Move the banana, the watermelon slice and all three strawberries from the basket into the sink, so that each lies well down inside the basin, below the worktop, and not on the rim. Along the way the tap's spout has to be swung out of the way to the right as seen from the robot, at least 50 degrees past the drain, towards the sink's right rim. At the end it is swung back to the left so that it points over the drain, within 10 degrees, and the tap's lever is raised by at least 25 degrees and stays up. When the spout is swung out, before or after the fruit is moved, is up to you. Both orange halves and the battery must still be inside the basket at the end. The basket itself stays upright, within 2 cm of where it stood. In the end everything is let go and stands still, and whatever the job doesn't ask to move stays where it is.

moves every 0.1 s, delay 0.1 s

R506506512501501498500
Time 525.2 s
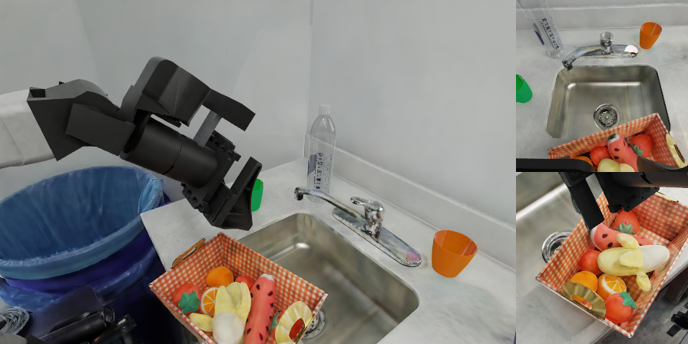C529 R489572345563567539552502415074

R513512525502503496500
R514514527502503496500
R518524529501505497500
R521530529500508498500
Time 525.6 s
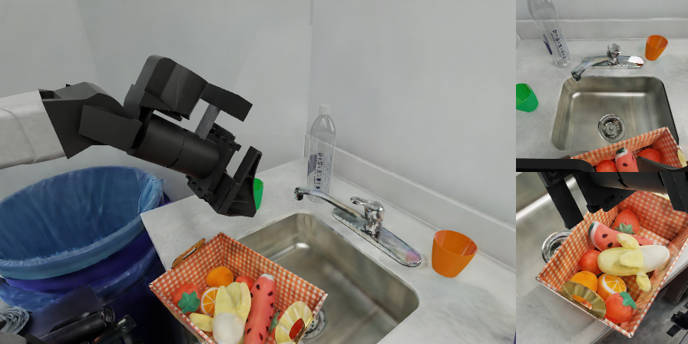C529 R491572353566562542553501415074

R524531532501509497500
R524530536502508496500
R525529535503509495500
R525527535503509494500
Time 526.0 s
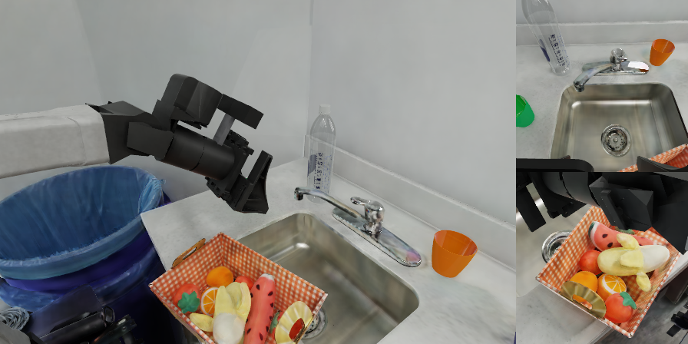C529 R497579364570559540550500413074

R519521523502508496500
R519522523502508496500
R520523525503508496500
R522526532503508495500
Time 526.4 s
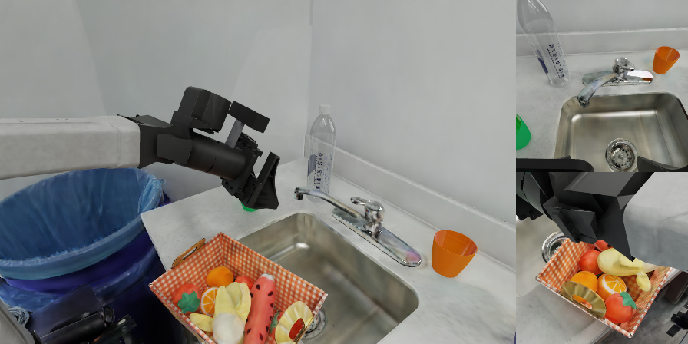C529 R503583373576553538545499411074

R516523525502506497500
R518519525503507496500
R523512527505508494500
R528513534506508492500
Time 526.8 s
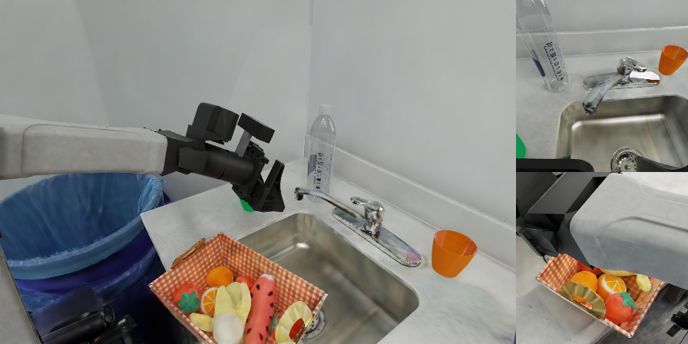C529 R507590381579551535541499409074

R531520534504507494500
R533524529503506495500
R530520520503505497500
R528517514502504497500
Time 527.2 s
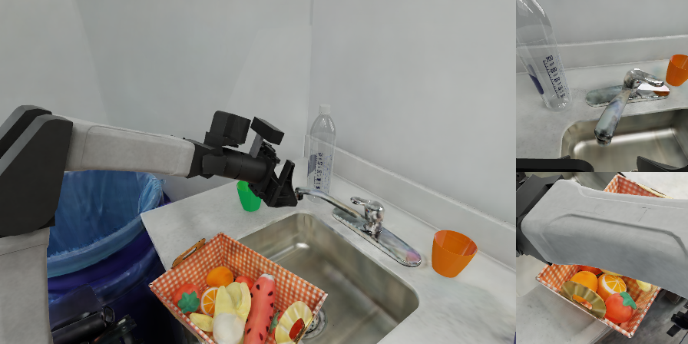C529 R516597392582546534538499408074

R526515510502503498500
R526514507501503499500
R522516503
R518518501
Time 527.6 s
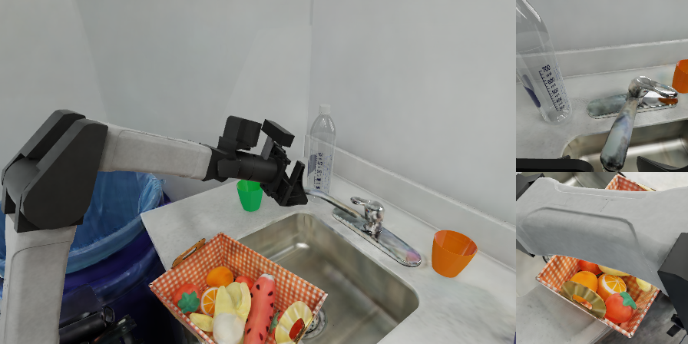C529 R522598395584543533536501407074

R514518501
R513518502
R512518502
R512519502
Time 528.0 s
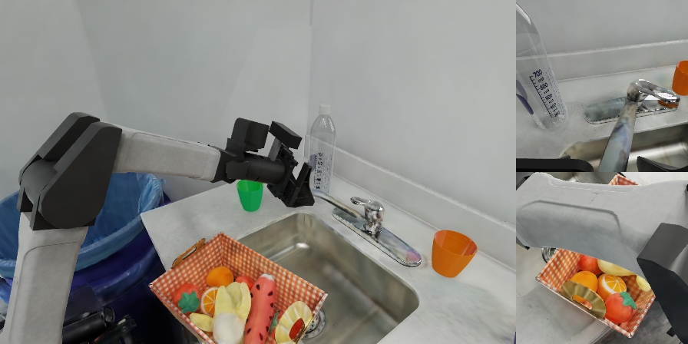C529 R525599396585542533535501406074

R511519501
R511519501
R508518500
R506516500
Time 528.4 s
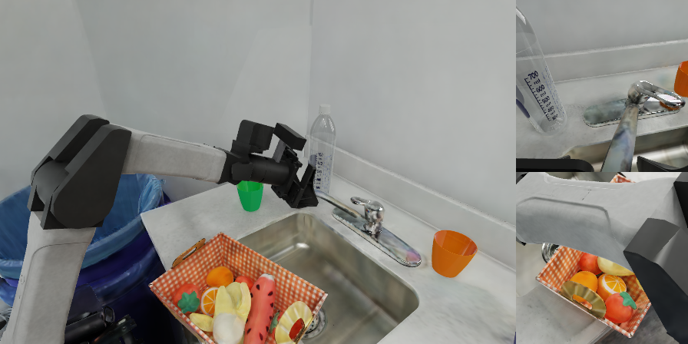C529 R527601397585542532535501406074

R504515499
R504514499
R504515499
R504515499
R503514498
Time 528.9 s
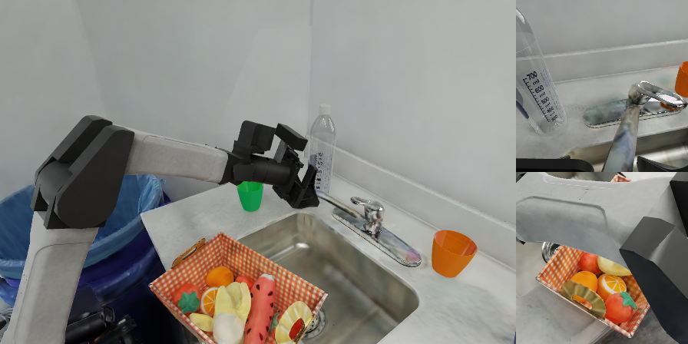C529 R528602397585542533536501407074

R502510498
R501504499
hold
hold
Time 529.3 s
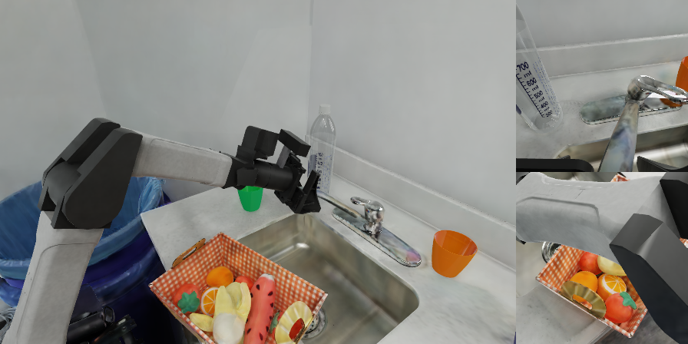C529 R529604396584544532535500407074

hold
R502500490500499501500
R505500479499498501500
R508500465499495502500
R507499454498492503500
R503491465499493502500
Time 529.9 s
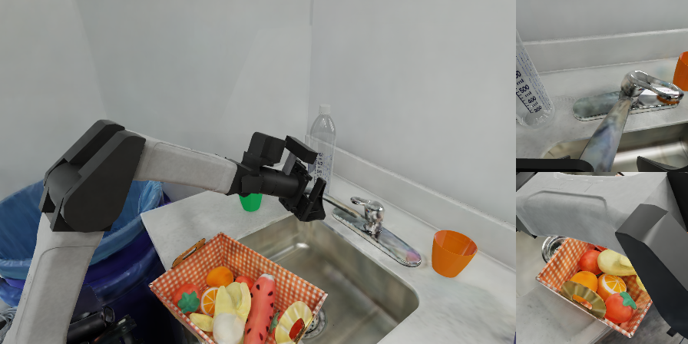C529 R531610388581549533538499408074

R504481469501491499500
R506480470501489499500
R506483468501489499500
R513483463501489498500
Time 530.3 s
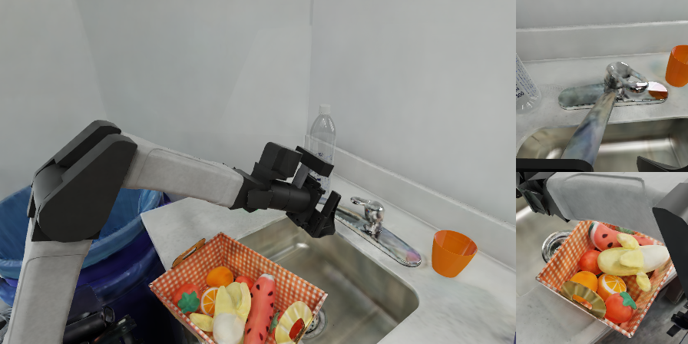C529 R534609378576551540546500411075

R516485462501489498500
R512486470501489498500
R515486472501488497500
R518486475501486496500
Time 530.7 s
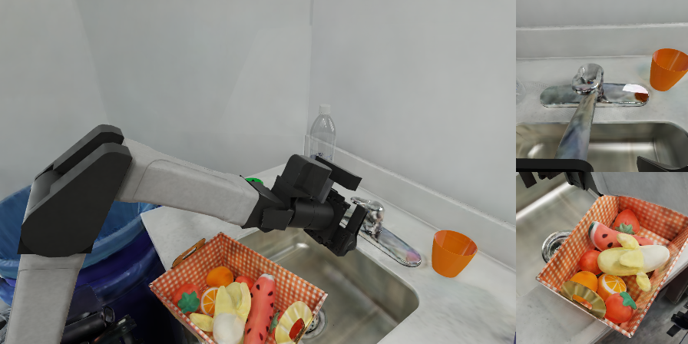C529 R541608367573551545552501415075

R518486479501487496500
R526488480502487495500
R530496481502487496500
R525503485501488498500
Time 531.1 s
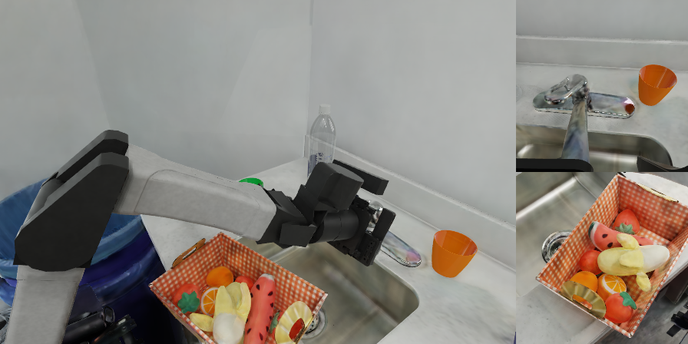C529 R550603359570545556563500422075

R527505486502488498500
R528504488503488497500
R525504492503489498500
R523503494503490498500
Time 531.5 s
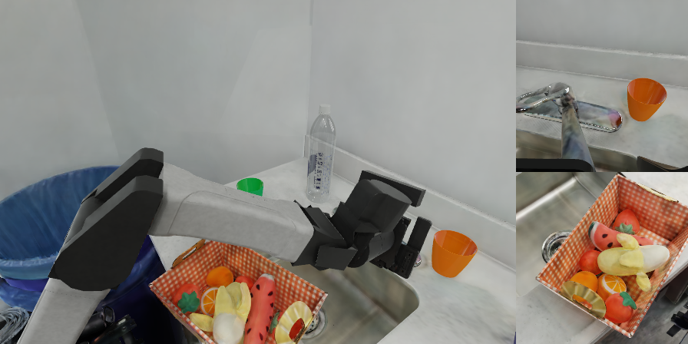C529 R562603354565539565570500429075

R518503497503491498500
R516503499503492499500
R512503500502493499500
R509503501502495500500
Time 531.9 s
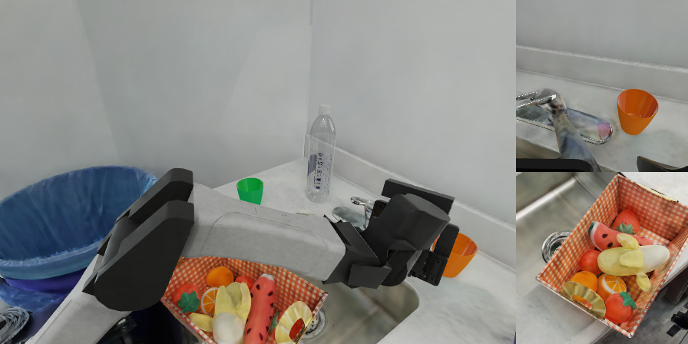C529 R569603352562534571576499434075

R507503501502495501500
R506504501502496501500
R507504501502497501500
R506503501502497501500
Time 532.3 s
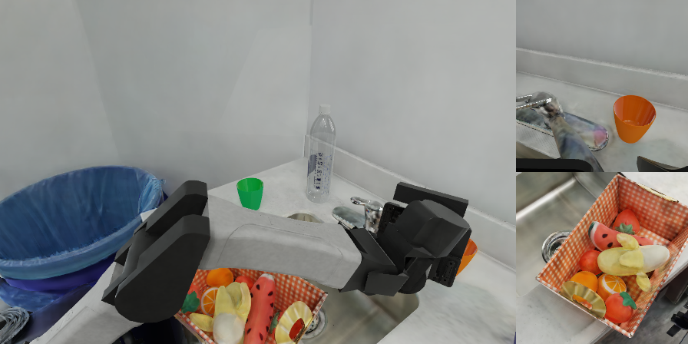C529 R572603352559532574578499438075

R506504501502497501500
R505504501
R502504501
R500504501
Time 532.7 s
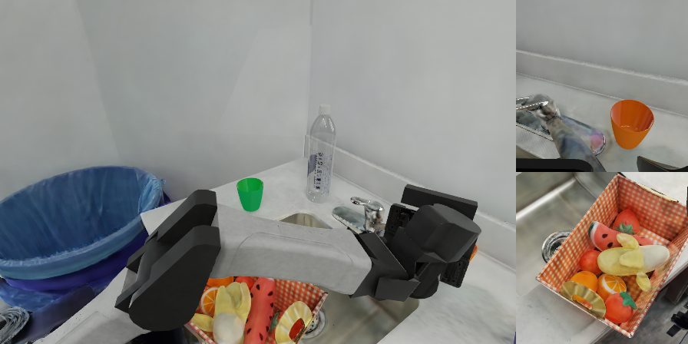C529 R575603353558529576580499440075

R498504501
R498504501
R498504501
R498504501
R498504501
R498504501
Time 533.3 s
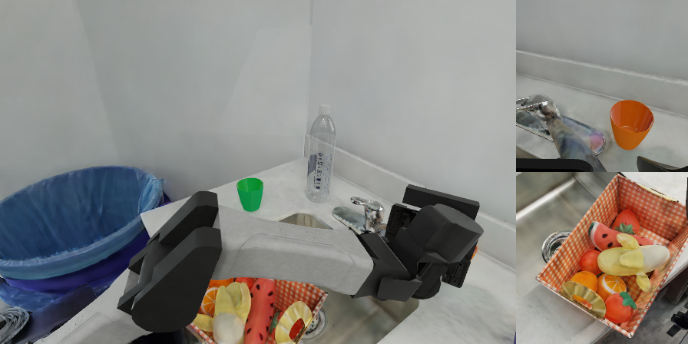C529 R574603353558530576580500440075

R498504501
R499504500
R499503501
R499502501
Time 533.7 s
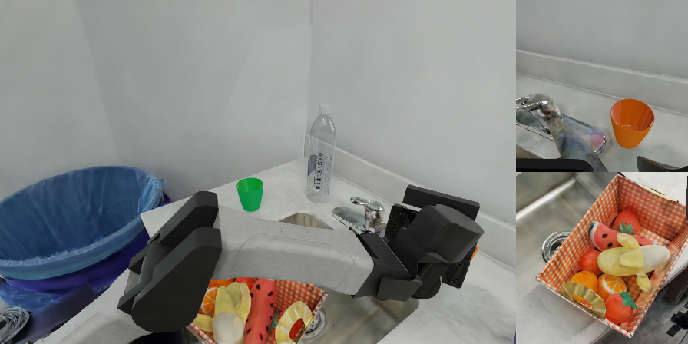C529 R574604353557530576580501440075

hold
hold
hold
R491495488499500500500
R483491476497500501500
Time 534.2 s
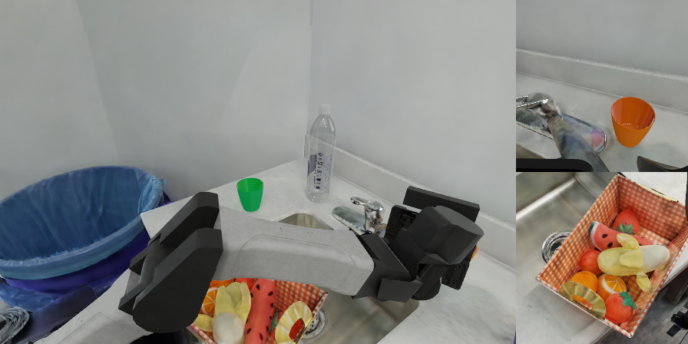C529 R574605353557531576580501440075

R479489473497500501500
R476478466494499499486
R474468464492498497486
R469466464490497497500
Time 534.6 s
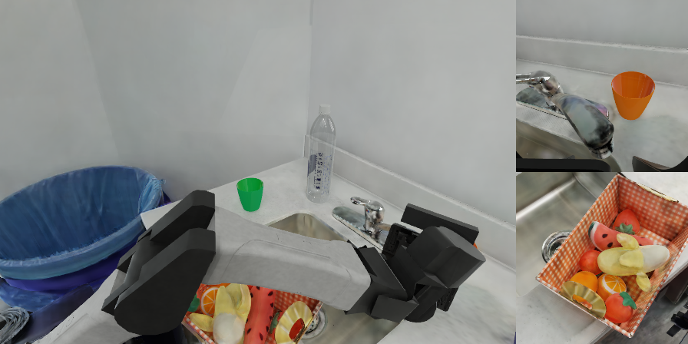C529 R567609343555539574579506439055

R473471474492497497505
R468477478490496499500
R462483480489495502500
R454486478487494505500
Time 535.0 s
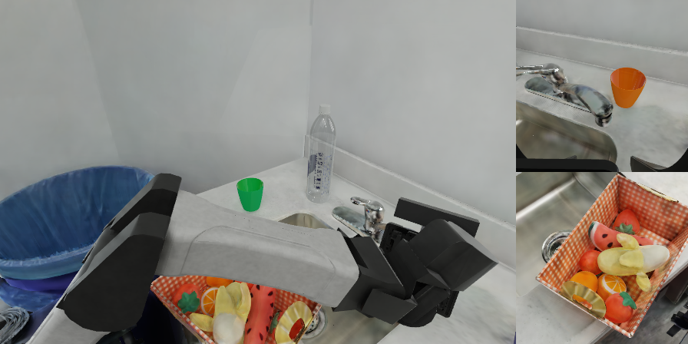C529 R560604337552546572580501441060

R462485480489495503500
R461480481489496503500
R458478482488496504500
R451478483486495505500
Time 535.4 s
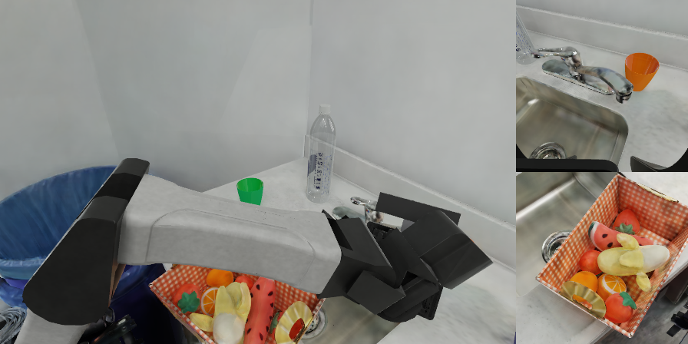C529 R551601333546554570583501444060

R460480486488496503500
R458481485488495503500
R455483484488495505500
R449484482487494506500
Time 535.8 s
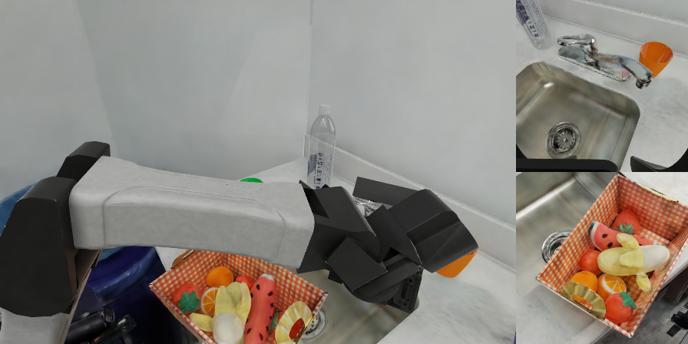C529 R538596330539564566586502449060

R458485484489495504500
R457483484489495504500
R455484483488494504500
R449485481487494506500
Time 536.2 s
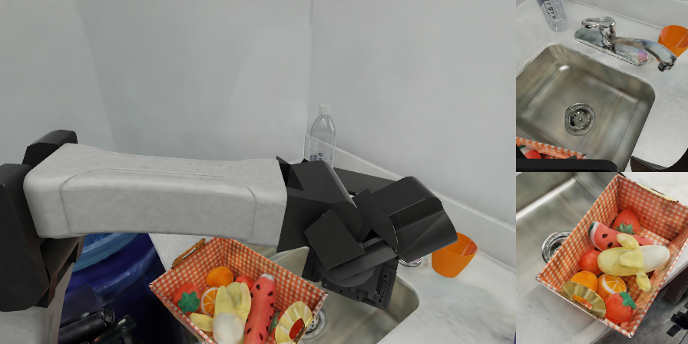C529 R528594327531571563588504452060

R458485484489494503500
R456485484489494503500
R454487483489493504500
R448488481488492506500
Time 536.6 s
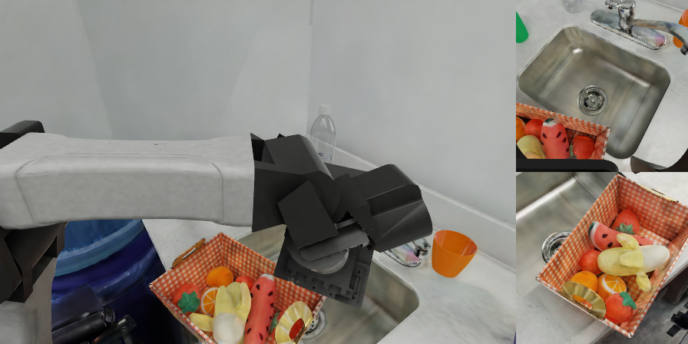C529 R516590323523579557590505457060

R457489484490493505500
R455492484490492506500
R454496483489492506500
R452498483489491507500
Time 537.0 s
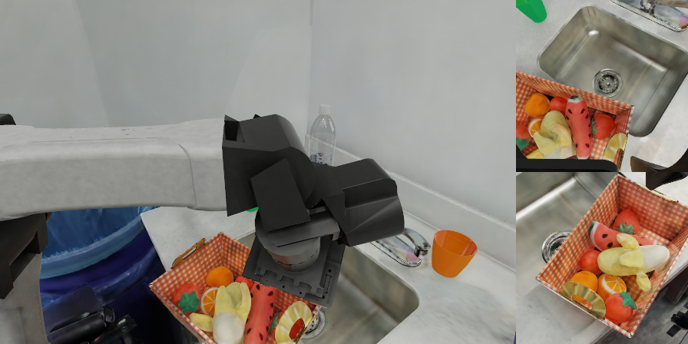C529 R504589320512584552592510462060

R458497485490492505500
R466501488492492504500
R473505490493493503500
R477508492494493503500
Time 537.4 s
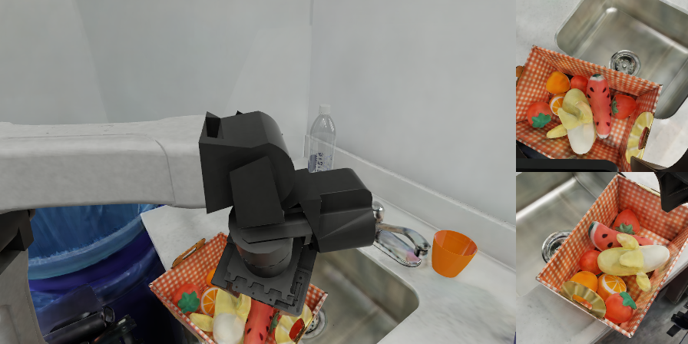C529 R494590316502588547593516466060

R481506494494493502500
R484503495495494500500
R486502496496494499500
R487502496496495499500
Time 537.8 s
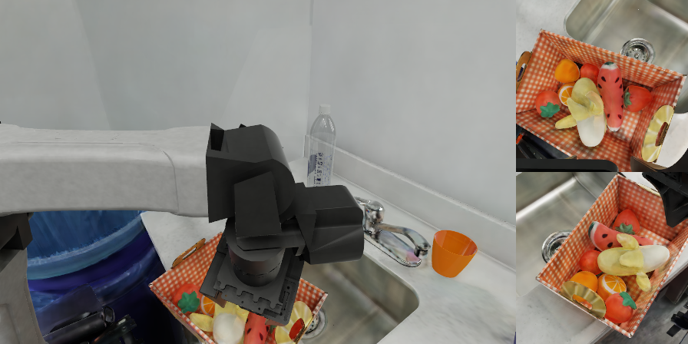C529 R490594316495590544593520469060

R488501496496495499500
R489500496496495498500
R490499496497495498500
R492498496498496497500
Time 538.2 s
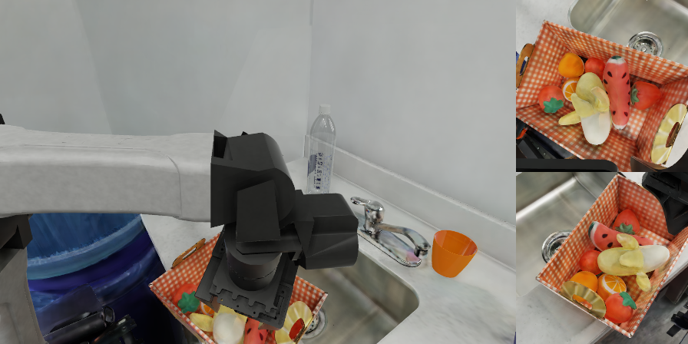C529 R488596315491590542593522471060

R494496496498497496500
R495495497498497496500
R495494497498497496500
R496494497499497496500
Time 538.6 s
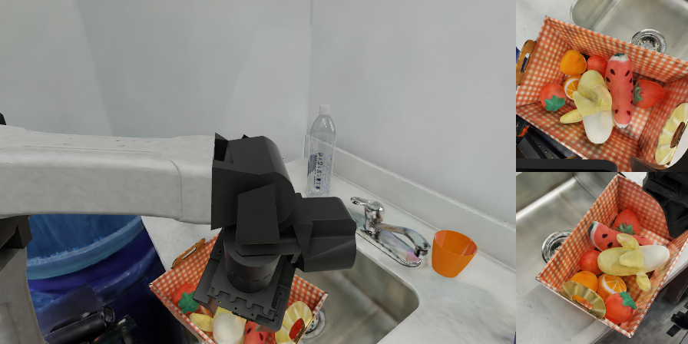C529 R487596315491591541593522472060

R496495498499498496500
R498497499
hold
R502502500
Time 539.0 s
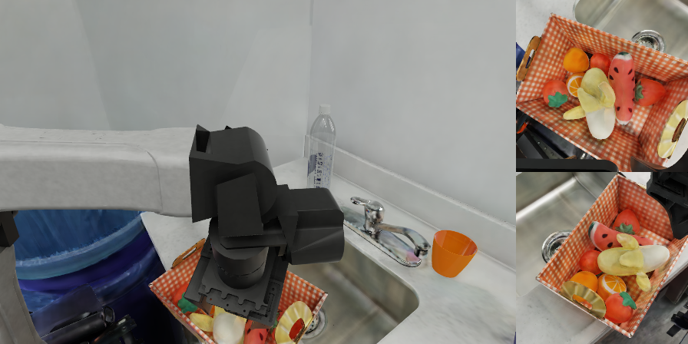C529 R486594315493591540595519474060

R502502500
R502502500
R502502500
R502502500
R501502500
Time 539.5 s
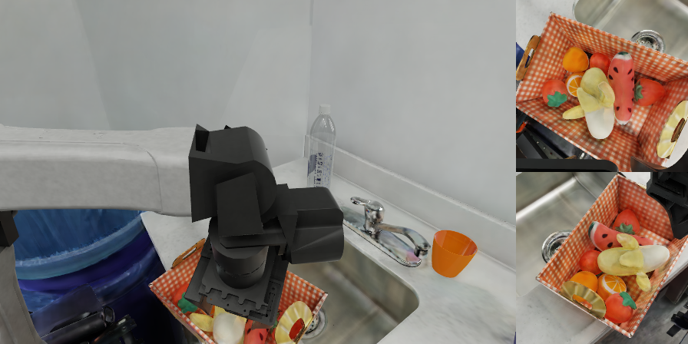C529 R486594315493591540595518474060

hold
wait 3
R499510503497500507500
R498520505495500514500
R495529509494500517500
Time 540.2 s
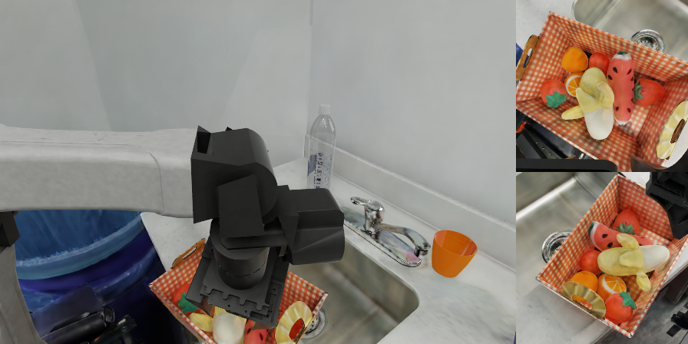C529 R486597315489591539594522475060

R493532510494501518500
R492526510496501511500
R491523509498502507500
R494516506498502504500
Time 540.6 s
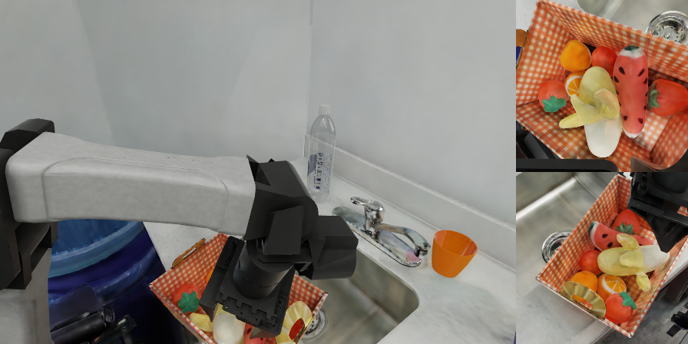C529 R484606319476590535591534475060

R497515506
R500514507
R499513505
R499511505
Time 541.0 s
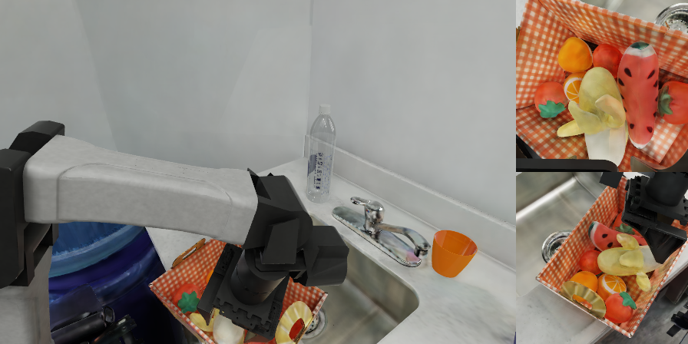C529 R482611320474590534590536475060

R500509505
R500510505
R501507504
R503506504500502498500
